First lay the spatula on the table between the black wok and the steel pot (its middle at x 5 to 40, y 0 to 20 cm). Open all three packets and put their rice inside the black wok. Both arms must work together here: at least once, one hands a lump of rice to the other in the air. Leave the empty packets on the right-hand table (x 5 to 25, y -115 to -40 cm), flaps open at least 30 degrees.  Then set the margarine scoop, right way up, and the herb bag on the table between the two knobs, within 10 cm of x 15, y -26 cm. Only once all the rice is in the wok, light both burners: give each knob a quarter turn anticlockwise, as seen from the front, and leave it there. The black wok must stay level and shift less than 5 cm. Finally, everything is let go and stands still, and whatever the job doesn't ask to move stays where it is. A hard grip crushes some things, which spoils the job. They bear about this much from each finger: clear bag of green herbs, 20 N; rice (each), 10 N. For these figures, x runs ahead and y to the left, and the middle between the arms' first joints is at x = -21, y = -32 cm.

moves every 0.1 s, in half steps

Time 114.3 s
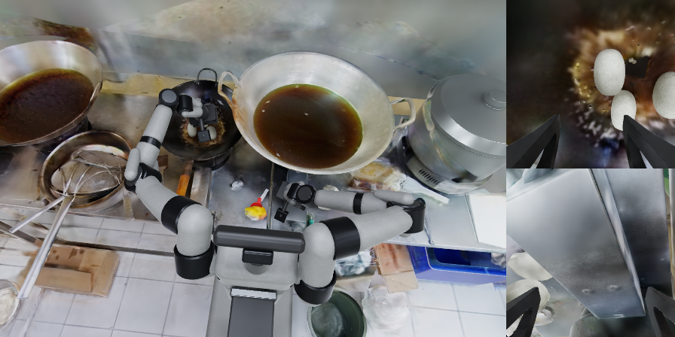C559 R543769376522594527414506550088e597673318 L458733444519593532403522494051e421686353

R556488482504498498500
R578486477506500495500
R553488486
R551488488e511482455
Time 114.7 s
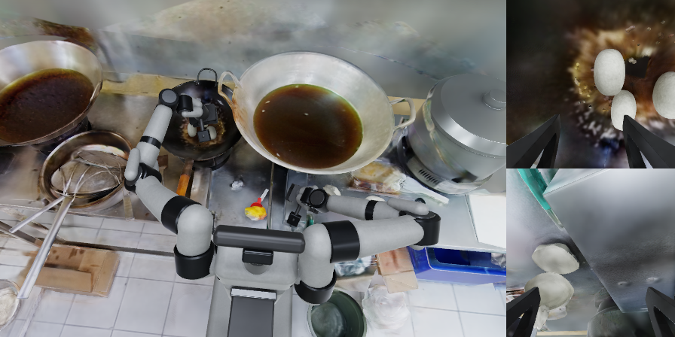C559 R554767372523593529413506549088e599667309 L458733444519593532403522494051e421686353

R557490484504500500500
R578490479506502497500
R555492488
R553496484
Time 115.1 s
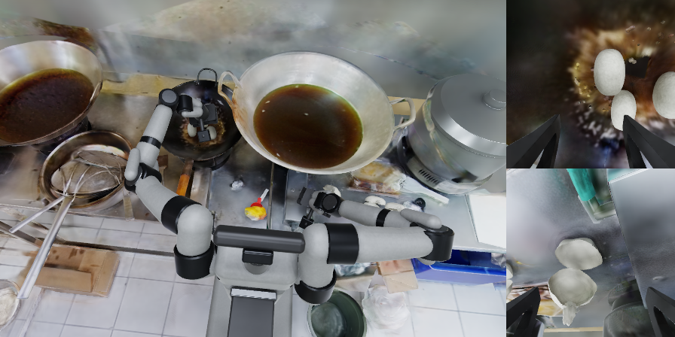C559 R565766369523592532413505549088e601663299 L458733444519593532403522494051e421686353

R563492487504500498500
R582494481506502495500
R557496486
R553496486
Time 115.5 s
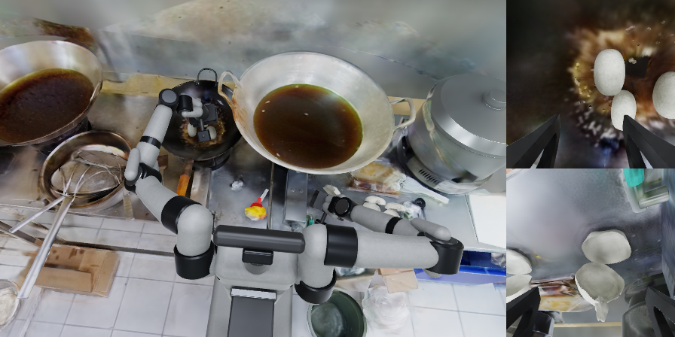C559 R576766366525591533413505549088e601660292 L458733444519593532403522494051e421686353

R561494485504500500500
R584496481
R559496486
R551496488504500500500
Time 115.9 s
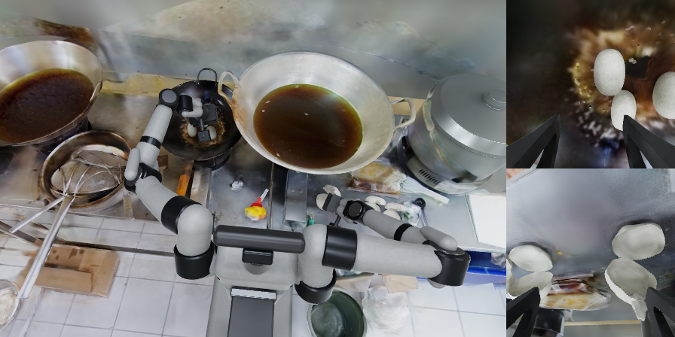C559 R588766363524590536413504548088e600658286 L458733444519593532403522494051e421686353

R559498488
R582500479504502498500
R555498486
R549502487
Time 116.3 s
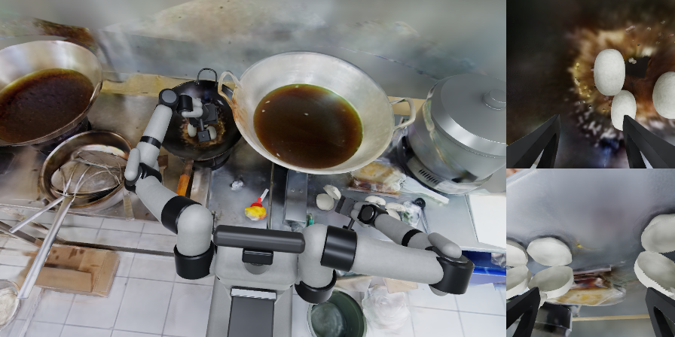C559 R600766361524589538412503548088e599656282 L458733444519593532403522494051e421686353

R559504486504500500500
R579502483506502497500
R553500486
R549504487
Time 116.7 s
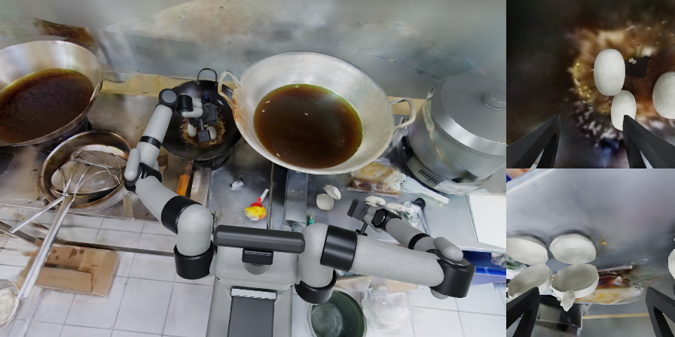C559 R611767357524589540412502548088e599656281 L458733444519593532403522494051e421686353

R559506488504500500500
R579508485
R549502493504500498500
R548502497506500497500
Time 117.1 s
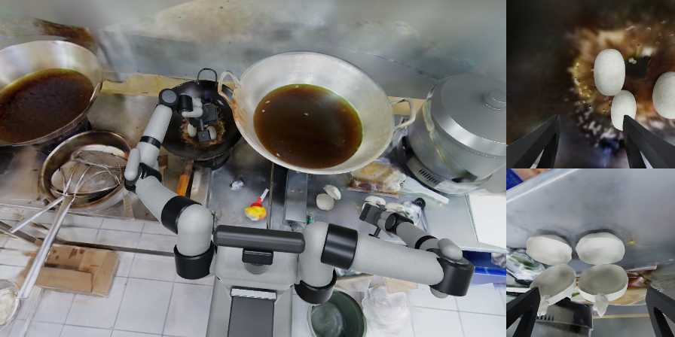C559 R622768355524588541412502548088e599657282 L458733444519593532403522494051e421686353

R558506496508500499500
R581508489506502497500
R550504495
R544508501506500499500
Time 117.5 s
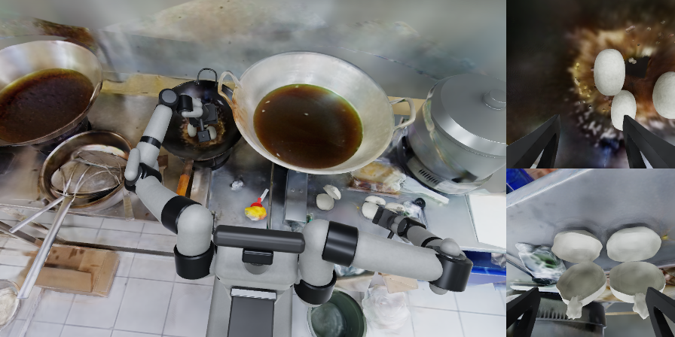C559 R634770352525587543412501548088e601659284 L458733444519593532403522494051e421686353

R553512506508500499500
R576516496508502495500
R546510497
R541516504506502499500e515524510
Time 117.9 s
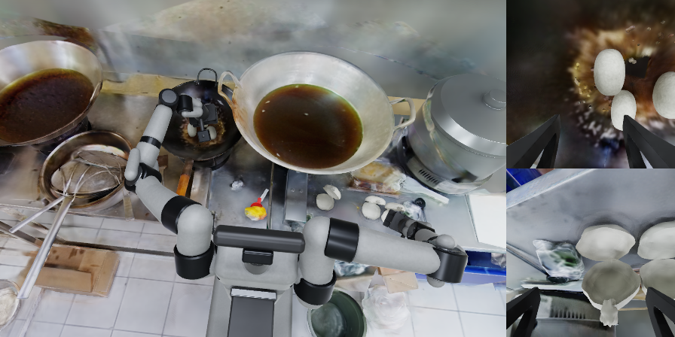C559 R646772352526584547413500549088e602663289 L458733444519593532403522494051e421686353

R550520513510502499500e518534518
R557532490506504495500
R545540465
R532522499504502498500
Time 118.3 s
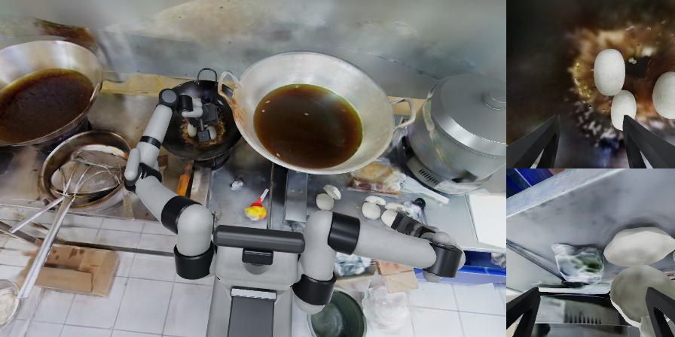C559 R656778351529583548413501550088e605669292 L458733444519593532403522494051e421686353

R524512522510502497500
R522510520510502497500
R517514506506504499500
R515508508506504497500
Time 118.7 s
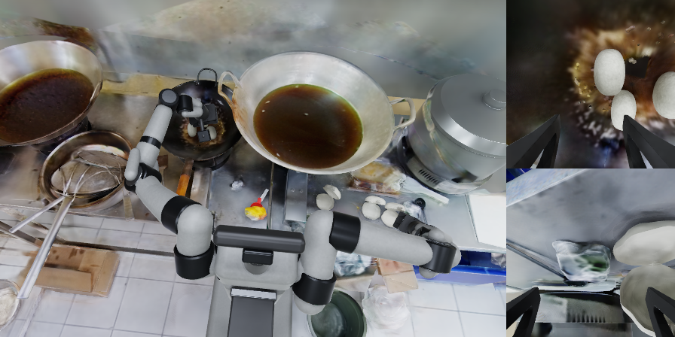C559 R660780353530580552414500550088e606674295 L458733444519593532403522494051e421686353

R513504511506502497500
R513504509
R515504508504502500500
R513504509506504497500
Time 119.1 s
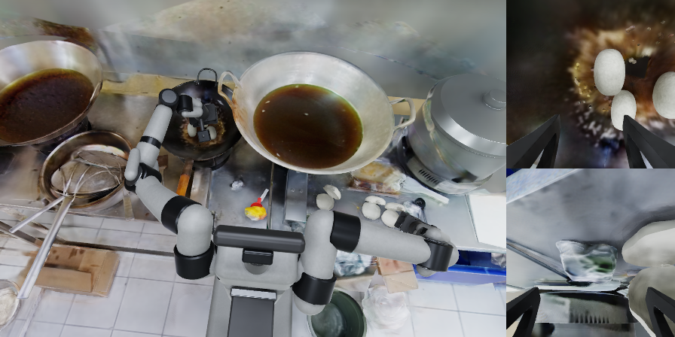C559 R662782354532579553414500551088e606676297 L458733444519593532403522494051e421686353

R509504507506504499500
R505502506
R505496506
R503494506
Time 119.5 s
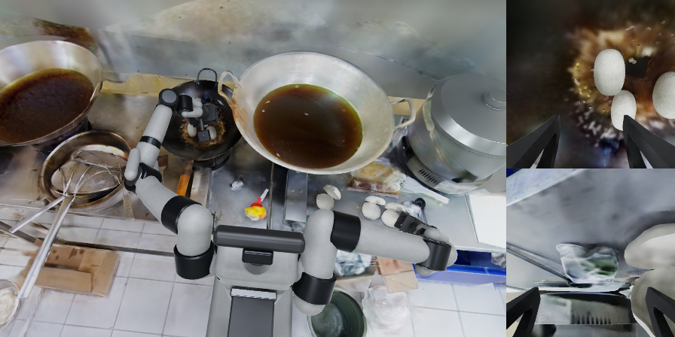C559 R663783354532578553414500551088e606677297 L458733444519593532403522494051e421686353

R503494506
R503494506
R505494506
R502496504
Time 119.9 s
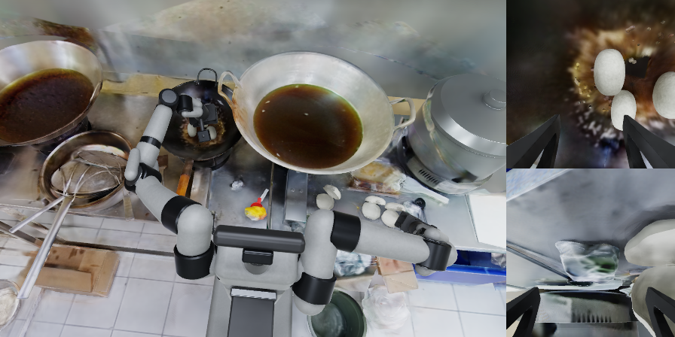C559 R663782355532578554415499552088e606678297 L458733444519593532403522494051e421686353

hold
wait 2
R512516481494504503500
R524532461488508505500
R522548459490506505500
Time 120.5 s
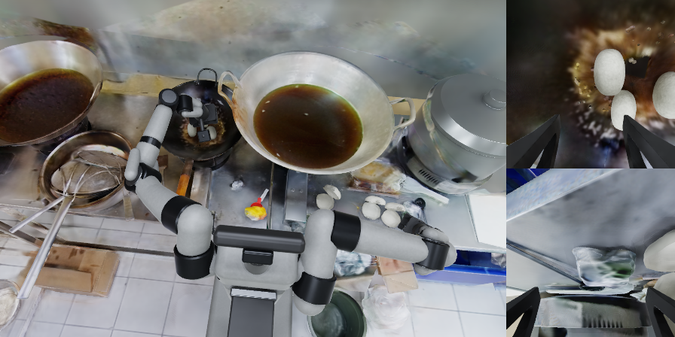C559 R667785351534580550416500555088e606680298 L458733444519593532403522494051e421686353

R509554473494500505500
R495550490
R492538501
R487520511
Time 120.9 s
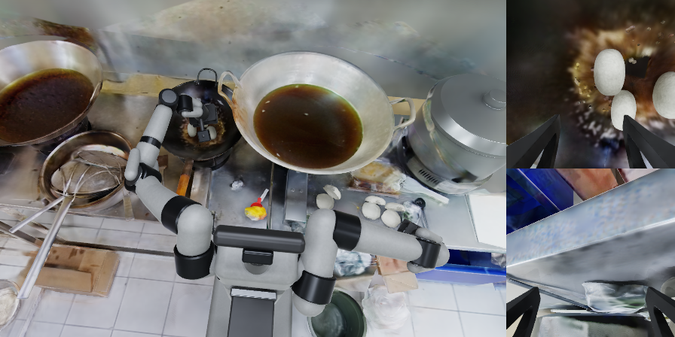C559 R667792349532581549417499555088e606687300 L458733444519593532403522494051e421686353

R480510518e505502491
R480504522e505496489
R481506514
R503510506494500499500
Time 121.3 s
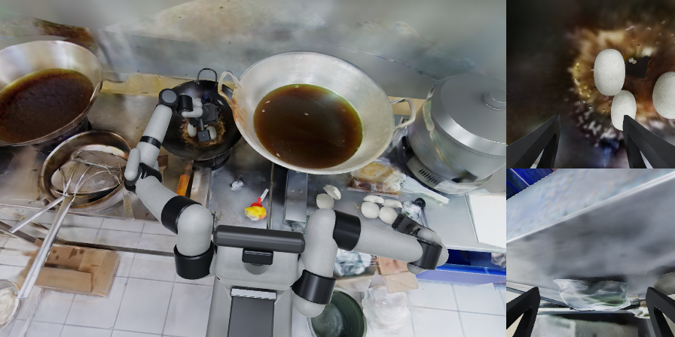C559 R664793355532580551416498555088e606687300 L458733444519593532403522494051e421686353

R514508519
R515506527
R503508514
R499510508
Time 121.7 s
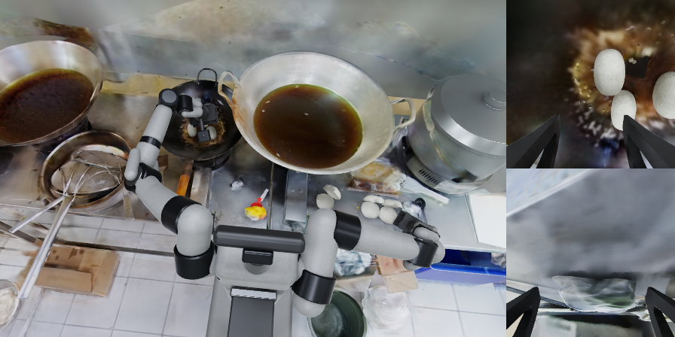C559 R667793359533580550417500555088e606690302 L458733444519593532403522494051e421686353

R505508510
R505506512
R501508508e504514496
R501510508e503514494
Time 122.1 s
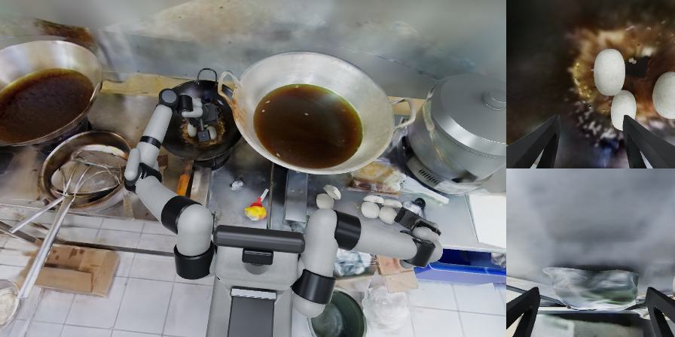C559 R669792363532579552416498555088e606693303 L458733444519593532403522494051e421686353

R502512500
R505514491
R500512496
R496506502
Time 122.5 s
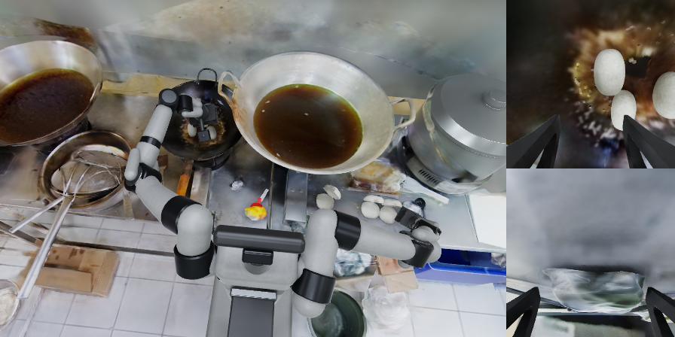C559 R670793363532580550416499555088e606694304 L458733444519593532403522494051e421686353

R498506496
R500504496
R500504496
R500504496
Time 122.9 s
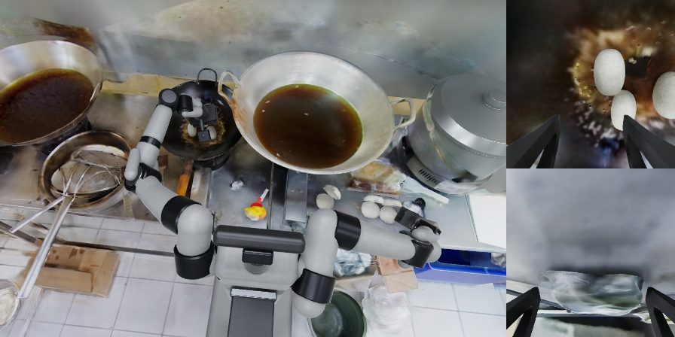C559 R670794363532580550416499555088e606694304 L458733444519593532403522494051e421686353

R500504496
hold
hold
hold
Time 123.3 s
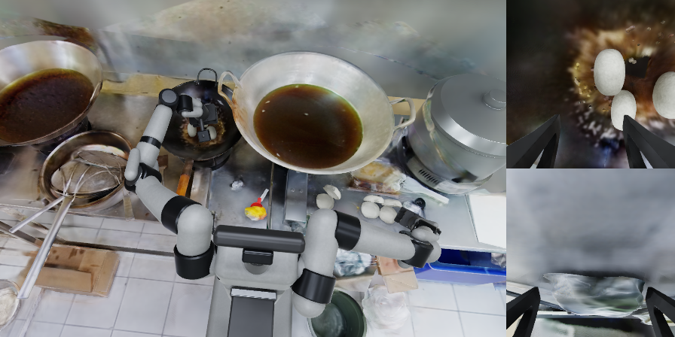C559 R670794362532581549416500555088e606695304 L458733444519593532403522494051e421686353

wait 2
R500500500500500500495
R500500500500500500495
R500500500500500500492
R500500500500500500492
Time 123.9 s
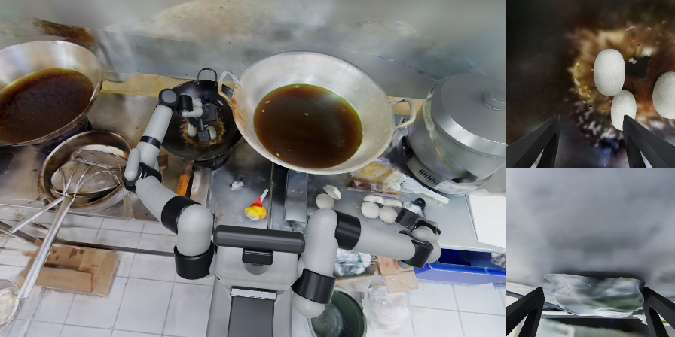C559 R670794362532581549416500555079e606695304 L458733444519593532403522494051e421686353

R500500500500500500492
R500500500500500500492
R500500500500500500493
hold
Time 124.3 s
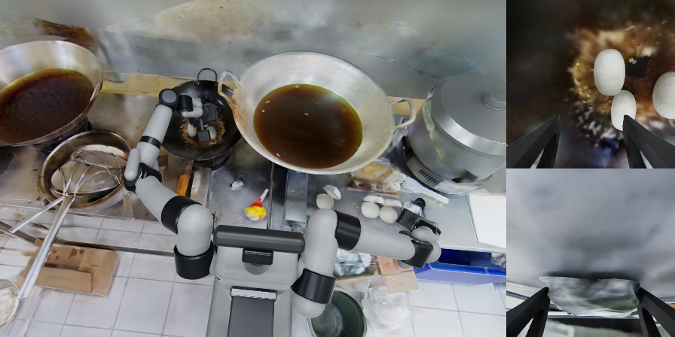C559 R670794362532581549416500555071e606694304 L458733444519593532403522494051e421686353

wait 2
R500498500500500500507
R500482500
R500466500
R497450492
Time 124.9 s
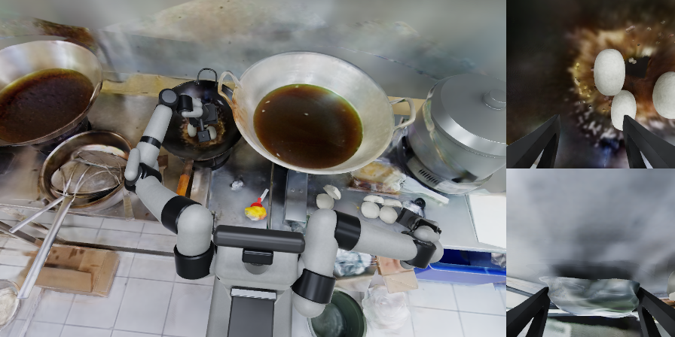C559 R668792362530581549416499554071e607691302 L458733444519593532403522494051e421686353

R500436486
R498432480
R500432480
R503456490
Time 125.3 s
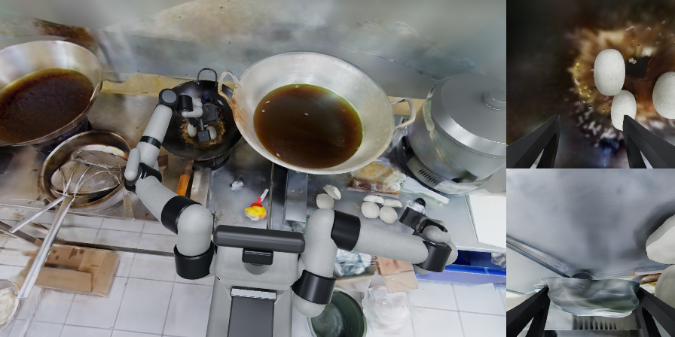C559 R666781358531582549416499554071e607680298 L458733444519593532403522494051e421686353

R506478499
R502494502
hold
R500496502
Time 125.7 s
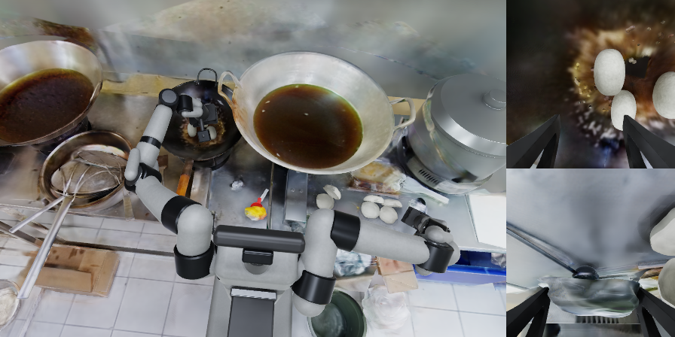C559 R667780358531581549416500554071e607678297 L458733444519593532403522494051e421686353

R500496502
R498496502
R500498502
hold
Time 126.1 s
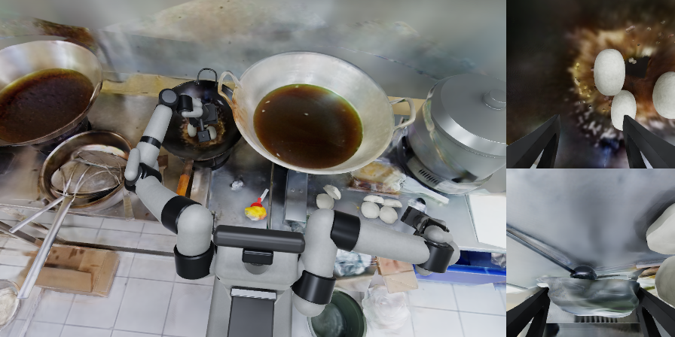C559 R666779358531581550416499554071e607677296 L458733444519593532403522494051e421686353

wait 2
R480470500502490502500
R458438501504480504500
R442412504506472503500
R438402505506470501500
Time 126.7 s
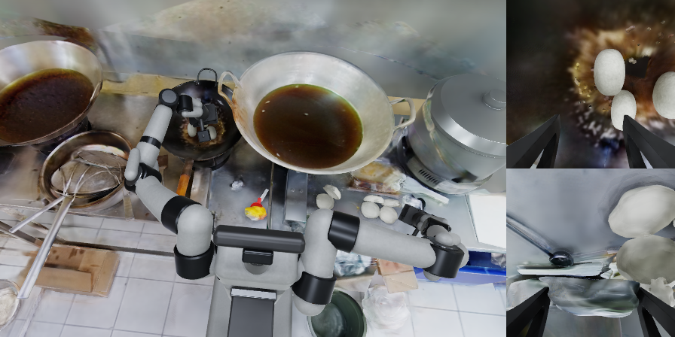C559 R658771358524581554411496545071e606669292 L458733444519593532403522494051e421686353

R435426509504476502500
R439450513502482500500
R435468513500484500500
R456484505498490500500
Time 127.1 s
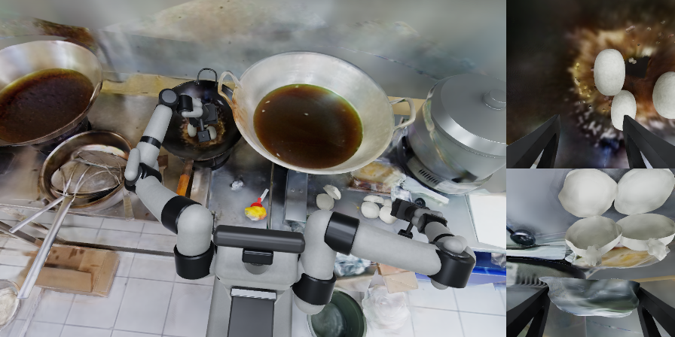C559 R644759361514579560405494531071e603659286 L458733444519593532403522494051e421686353

R460482506498492500500
R451480507498492500500
R429476516498488500500
R457484509498490498500
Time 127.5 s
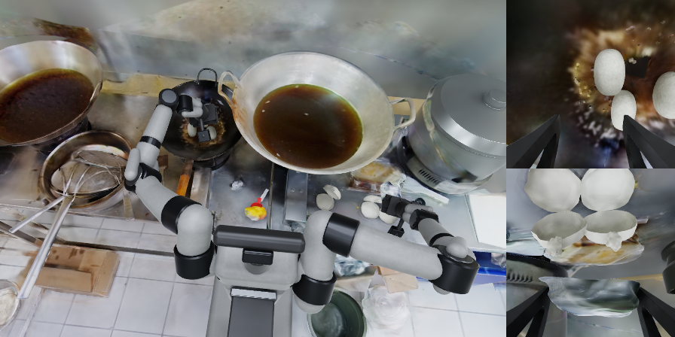C559 R632754365509579561403493524071e601655283 L458733444519593532403522494052e421686353

R459490508498492498500
R447494510498494498500
R426494518498492500500
R453496513498494500500e498488504
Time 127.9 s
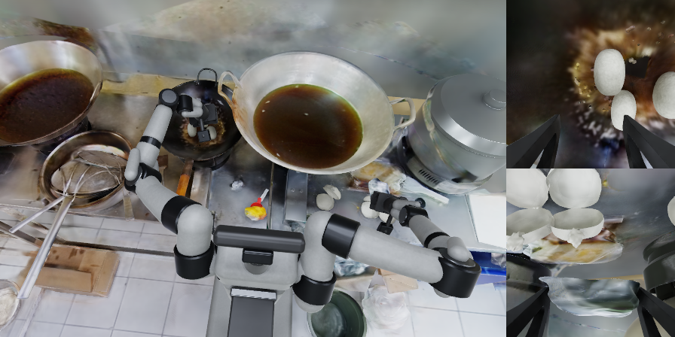C559 R621752368507579561402493520071e600653281 L458733444519593532403522494052e421686353

R457496511498494500500e499488506
R449504508496494498500
R428508508494494501500
R451504509496496500500
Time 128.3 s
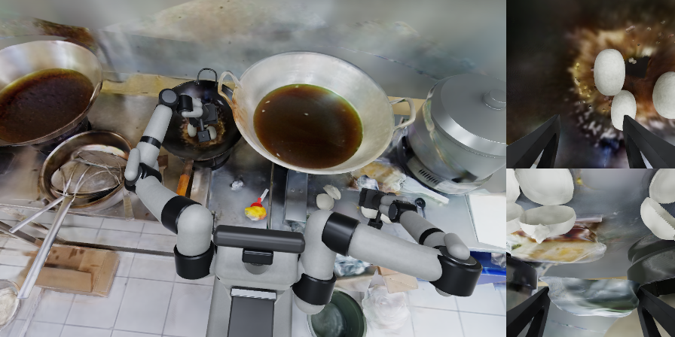C559 R611752371506580560402494517071e600652281 L458733444519593532403522494052e421686353

R451504511498496500500
R441502516498496500500
R420504521498492502500
R445504514498494502500
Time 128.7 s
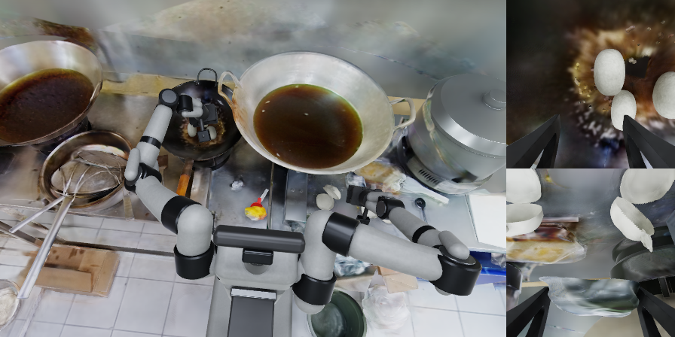C559 R600752374504580560401494514071e600653282 L458733444519593532403522494052e421686353

R449506512
R441508514496498498500
R420508521498494502500
R443506514498494502500
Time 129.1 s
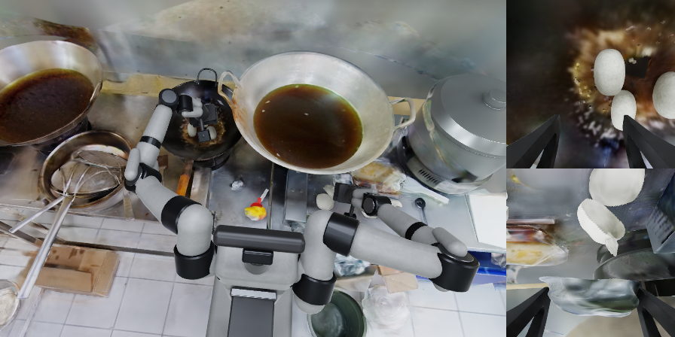C559 R589753377503581559401495513071e602656284 L458733444519593532403522494052e421686353

R451506513
R439506517498496498500
R416506523498492502500
R441506514498494502500
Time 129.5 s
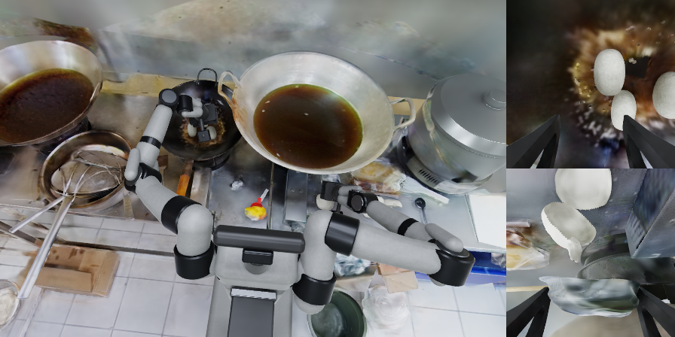C559 R577755380502581558401495511071e603660288 L458733444519593532403522494052e421686353

R449506514
R441510516498498498500
R418512519498494502500
R441508512500494502500
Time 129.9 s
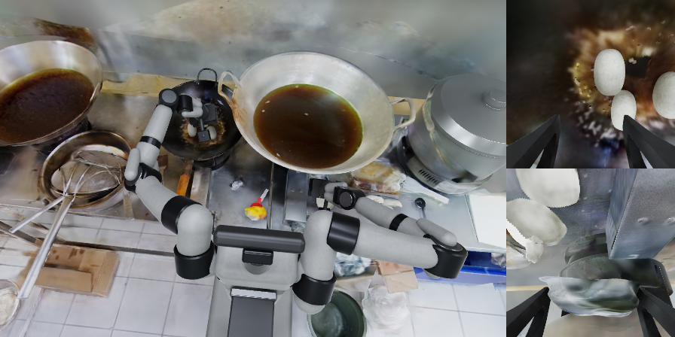C559 R566756383502581558401495510071e605666293 L458733444519593532403522494052e421686353

R447512510
R441514512498498498500
R417516517498494500500e497540549
R441510510498494502500e494522537
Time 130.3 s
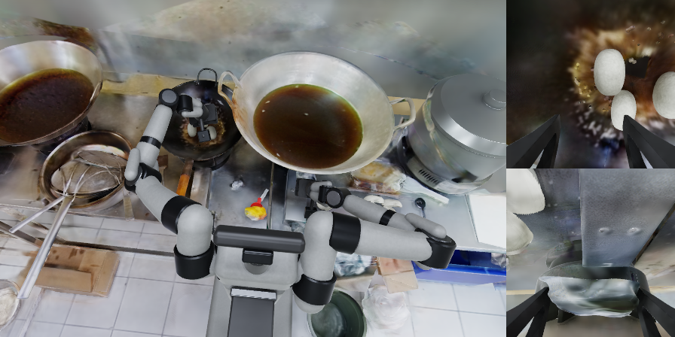C559 R554760384501583556400496509071e605673299 L458733444519593532403522494052e421686353

R447504516
R446502526
R422512521500496500500
R445510512
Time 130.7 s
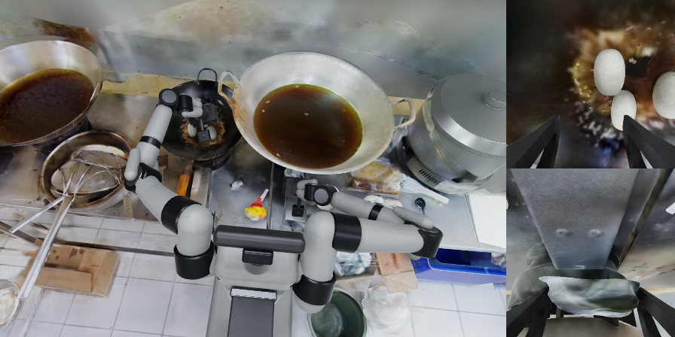C559 R543761388502582557400497508071e604680307 L458733444519593532403522494052e421686353

R449514508
R445518508
R420522509498496502500e478548553
R444512506e482526538
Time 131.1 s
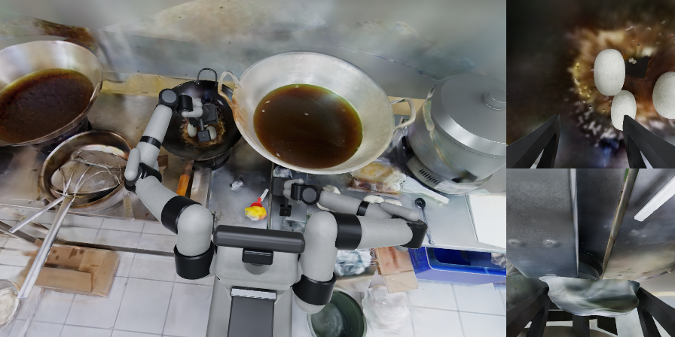C559 R532764389501583555400496507071e601688315 L458733444519593532403522494052e421686353

R448512506
R441512512
R418518509500496500500
R444516500
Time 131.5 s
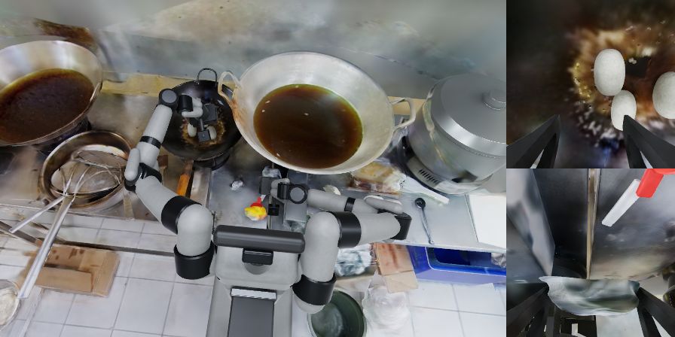C559 R521766391501583555400497507071e596695322 L458733444519593532403522494052e421686353

R447518498
R443524496502498498500
R421528492
R443516494
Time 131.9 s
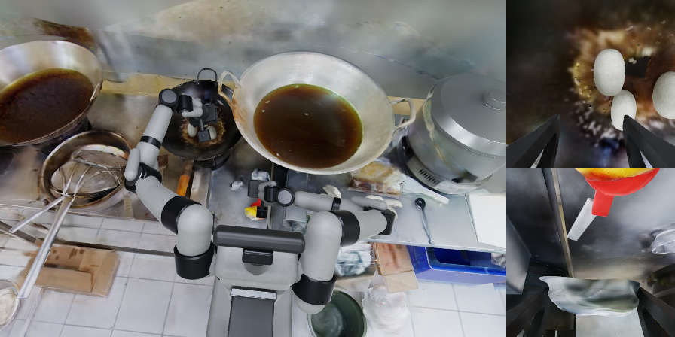C559 R510770390501583555400498506071e590703328 L458733444519593532403522494052e421686353

R449514495502496500500
R443522490
R424528482500496500500
R442516488
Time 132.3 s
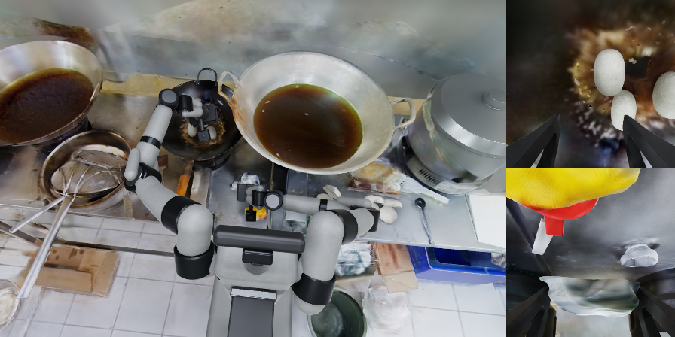C559 R499774388501583555400499504071e583710331 L458733444519593532403522494052e421686353

R452514485502496502500e472544501
R449520475504496500500e468548497
R433530461502494500500
R451516475
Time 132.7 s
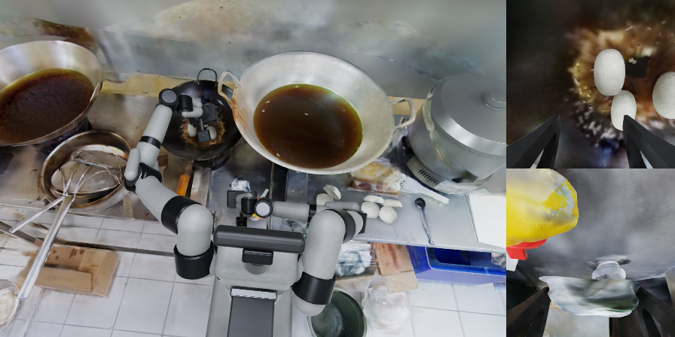C559 R489779382500582557400499501071e577718332 L458733444519593532403522494052e421686353

R459514474502496502500
R460520466504496500500
R453524455504494500500
R462516468
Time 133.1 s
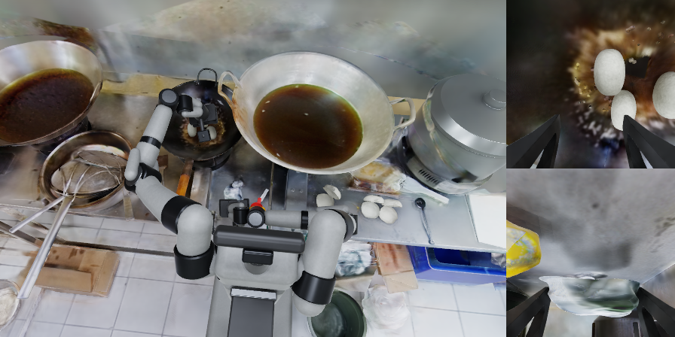C559 R482783376498581558400500498071e572723332 L458733444519593532403522494052e421686353

R476518486
R485526492
R485528488
R487516491502498502500
